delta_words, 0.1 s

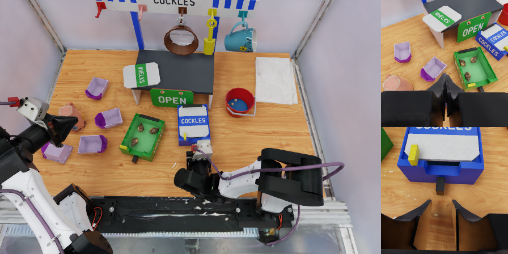R 36 822 307, -10 34 93, 99 0 10, 31. L -332 595 327, 50 22 84, 86 1 -52, 0. Camera 855, 1 89 46, 100 -2 0

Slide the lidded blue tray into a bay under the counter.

R left 9 down 2 away 14 cw 1 tipleft 1 open 1 L right 11 down 2 away 24 cw 2 tipleft 4 open 20
